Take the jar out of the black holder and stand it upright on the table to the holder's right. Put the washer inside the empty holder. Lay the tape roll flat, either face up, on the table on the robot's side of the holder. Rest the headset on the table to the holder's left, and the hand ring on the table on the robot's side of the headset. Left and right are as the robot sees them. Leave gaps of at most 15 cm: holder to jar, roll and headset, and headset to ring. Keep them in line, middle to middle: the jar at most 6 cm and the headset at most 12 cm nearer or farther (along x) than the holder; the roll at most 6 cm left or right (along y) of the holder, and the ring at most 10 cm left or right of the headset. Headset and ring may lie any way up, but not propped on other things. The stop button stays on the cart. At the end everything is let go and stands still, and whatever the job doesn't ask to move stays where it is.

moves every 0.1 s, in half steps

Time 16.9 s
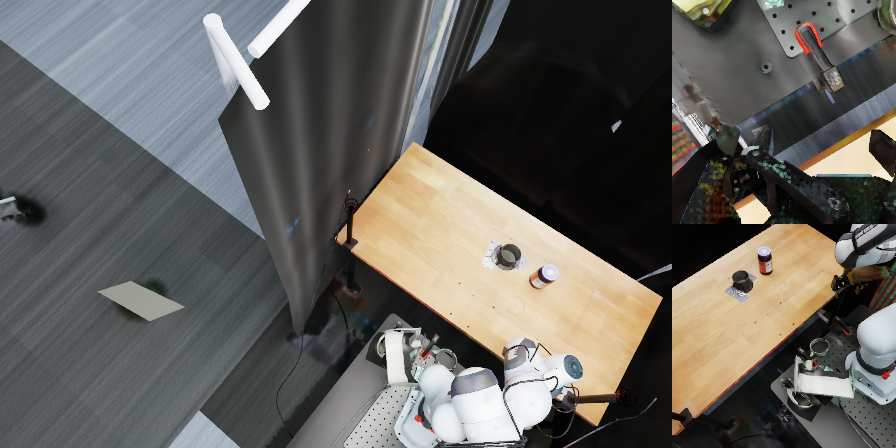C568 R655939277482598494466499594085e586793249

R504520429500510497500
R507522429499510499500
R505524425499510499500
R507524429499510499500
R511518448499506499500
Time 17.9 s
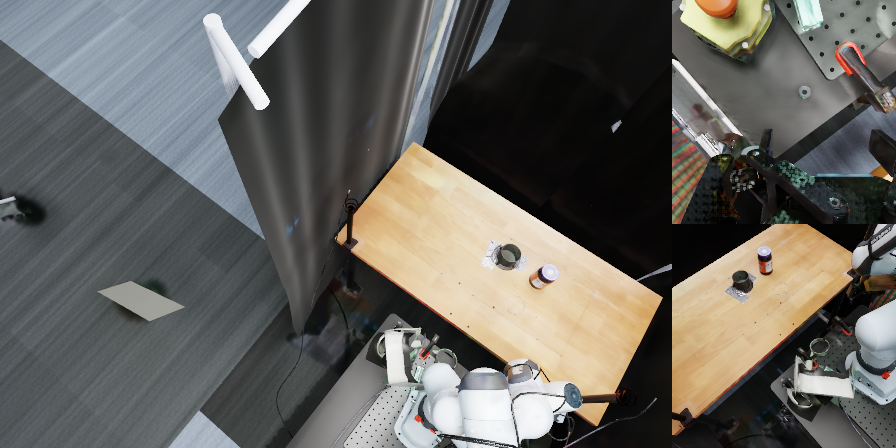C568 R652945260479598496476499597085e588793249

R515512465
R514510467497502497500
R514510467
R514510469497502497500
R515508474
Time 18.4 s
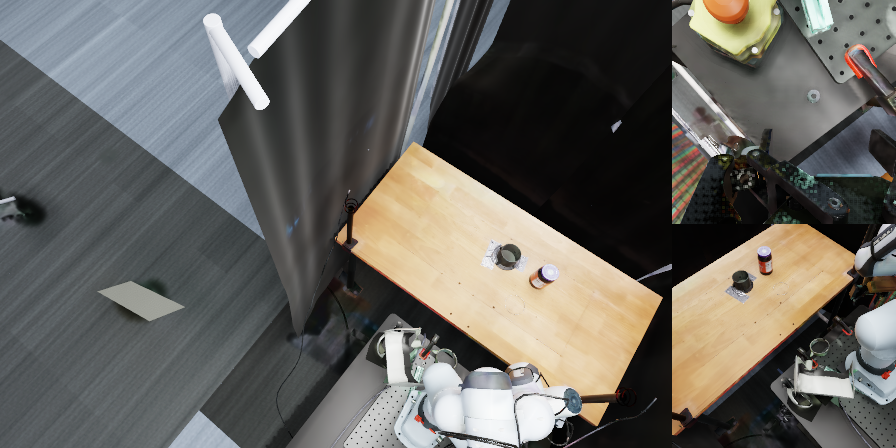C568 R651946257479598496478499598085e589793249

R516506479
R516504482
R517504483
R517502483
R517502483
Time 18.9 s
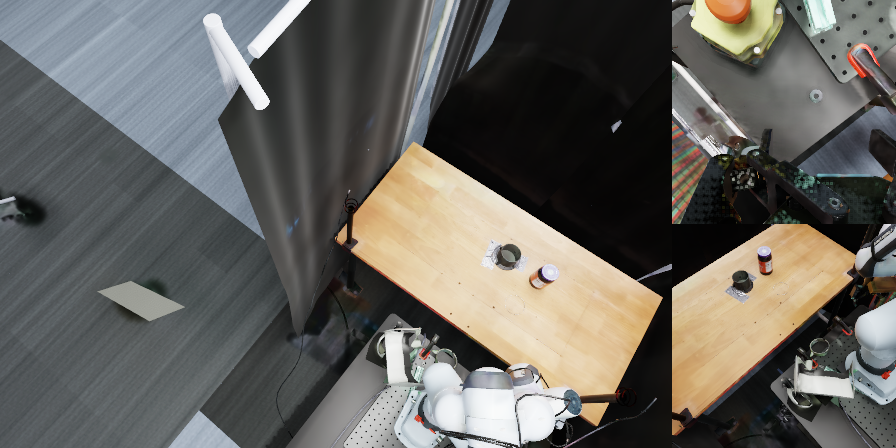C568 R652947256479598496478499598085e589793249

R516502485
R512500489
R509500492
R505500497
hold
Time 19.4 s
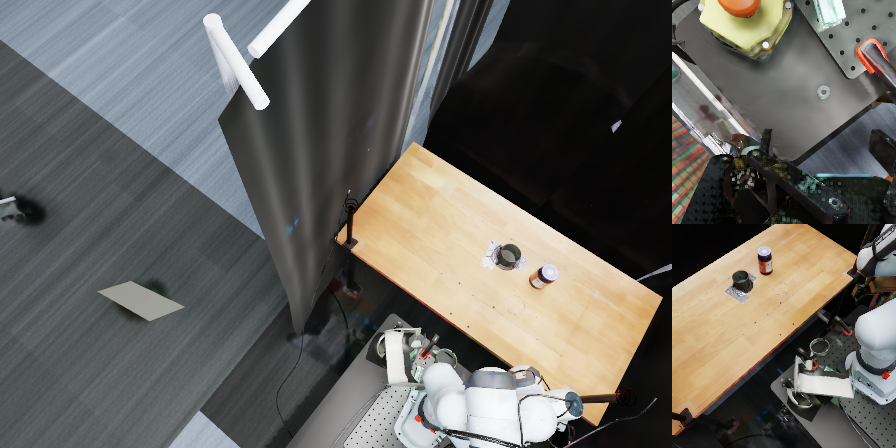C568 R653947254480598495478500598085e591793249

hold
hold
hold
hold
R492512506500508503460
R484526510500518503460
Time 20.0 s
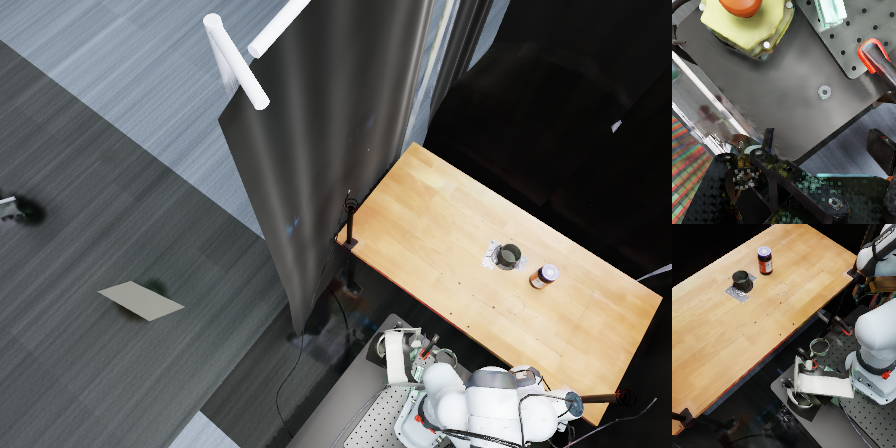C568 R653947254480598495479500598076e592793250

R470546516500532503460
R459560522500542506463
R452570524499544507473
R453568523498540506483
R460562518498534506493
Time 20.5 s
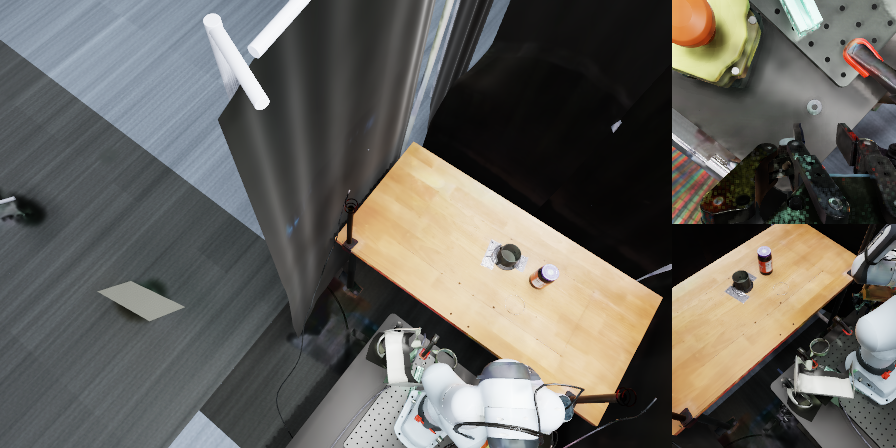C568 R648957257477597501499499600033e602794255

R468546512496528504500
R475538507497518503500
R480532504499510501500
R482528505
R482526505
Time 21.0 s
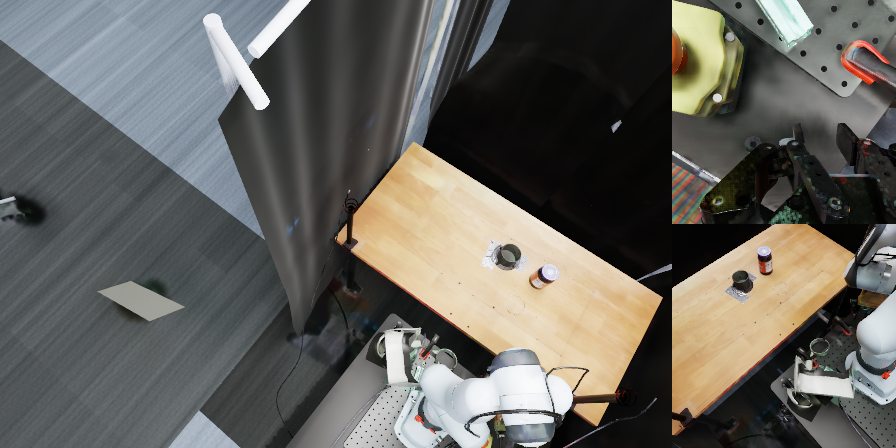C568 R644963257476597502508500600033e611796261

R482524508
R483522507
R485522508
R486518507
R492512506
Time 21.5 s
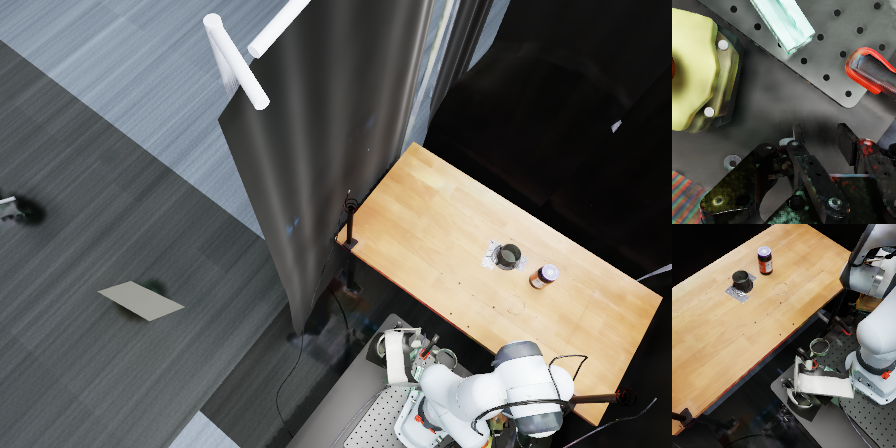C568 R642967258476597502508500600033e615798266

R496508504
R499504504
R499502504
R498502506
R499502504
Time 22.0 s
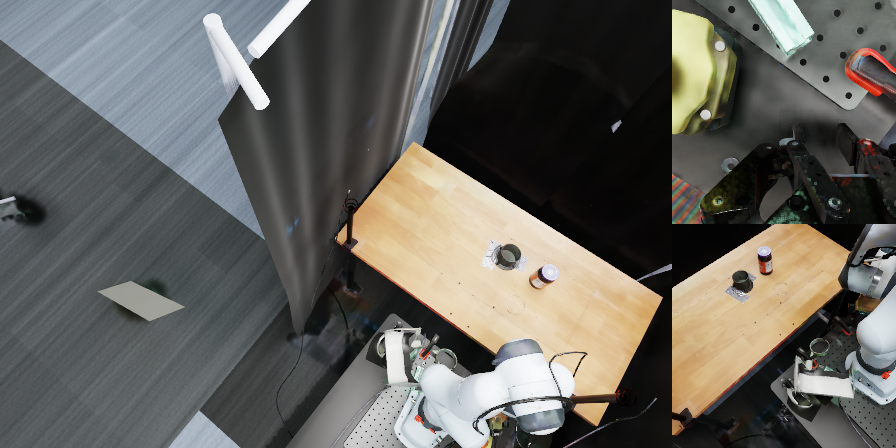C568 R642967258476597502508500600033e616798267

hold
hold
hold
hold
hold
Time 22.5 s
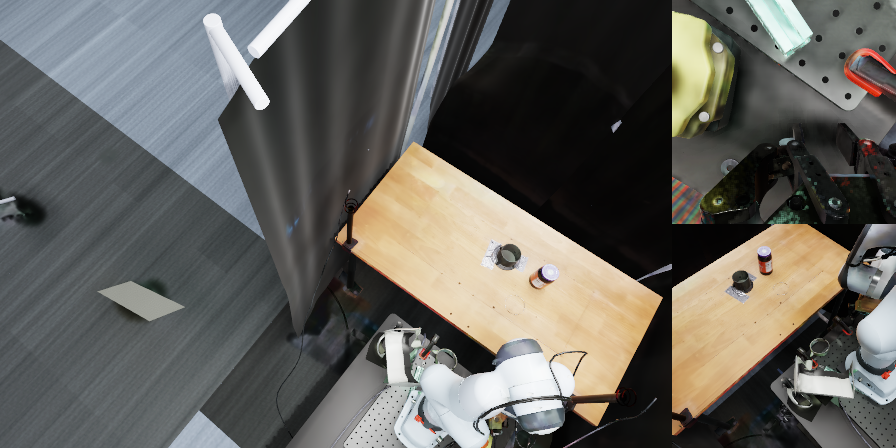C568 R641968258476597502509500600033e617799267

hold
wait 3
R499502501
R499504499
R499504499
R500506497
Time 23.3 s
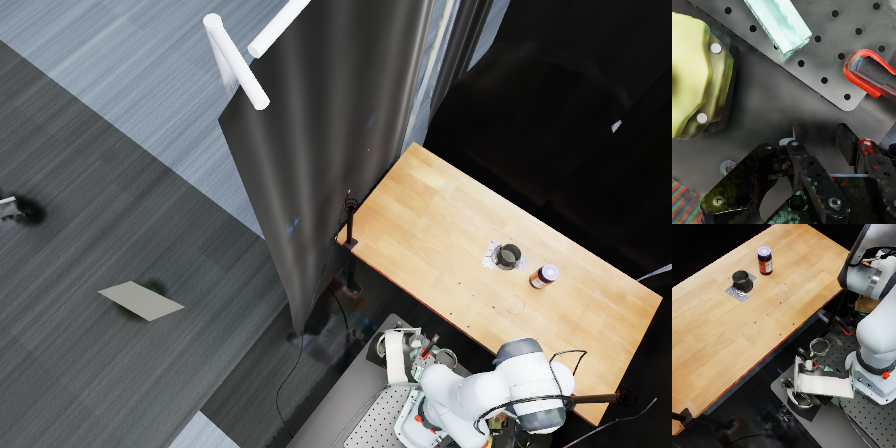C568 R641968258476597502509500600033e617799268

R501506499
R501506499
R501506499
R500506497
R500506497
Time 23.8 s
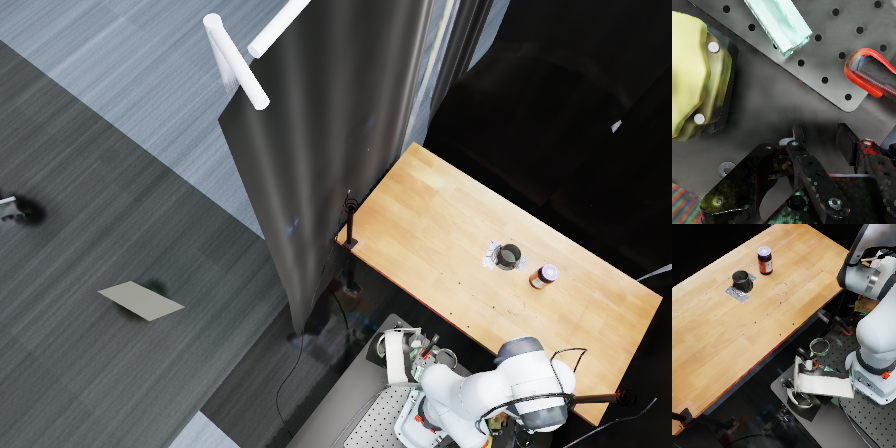C568 R641969258476597502509500600034e618799268

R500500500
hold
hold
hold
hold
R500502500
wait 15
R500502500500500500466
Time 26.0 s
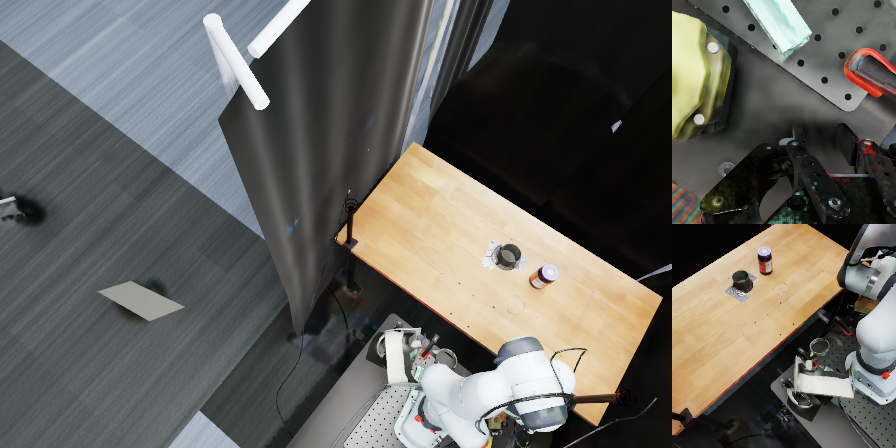C568 R641969258476597503509500600032e618799268

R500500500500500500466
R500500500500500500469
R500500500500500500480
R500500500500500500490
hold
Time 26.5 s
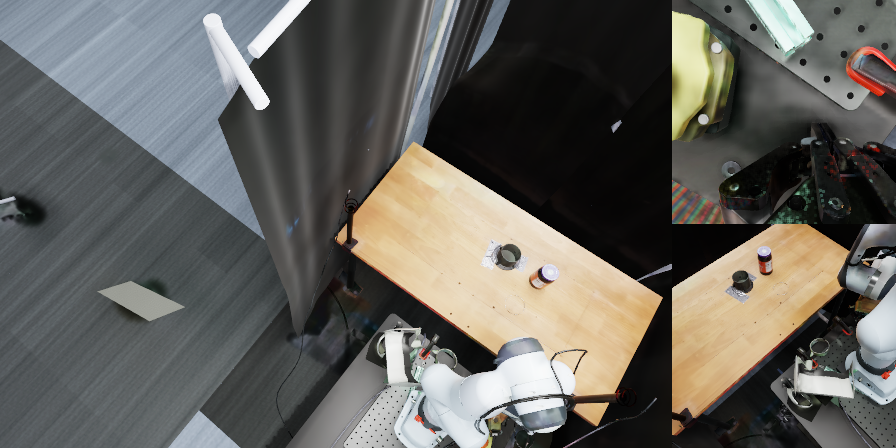C568 R641968258476597503510500600000e617799267

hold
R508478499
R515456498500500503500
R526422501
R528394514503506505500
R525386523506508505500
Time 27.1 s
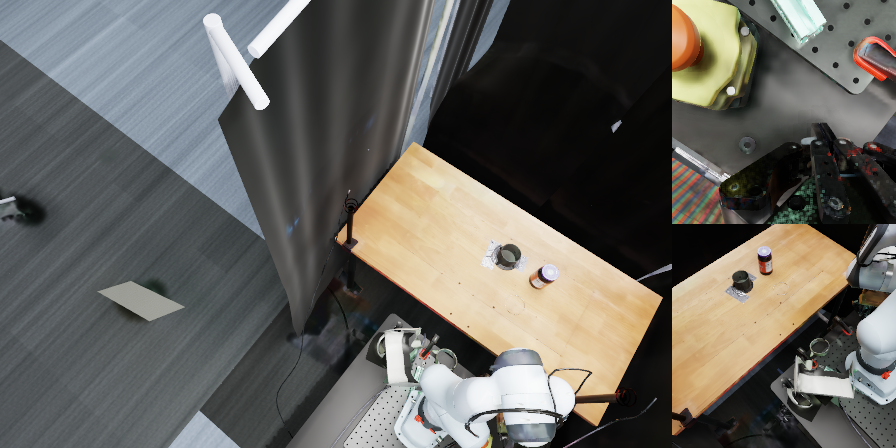C568 R646961255474596499507503600000e610796260

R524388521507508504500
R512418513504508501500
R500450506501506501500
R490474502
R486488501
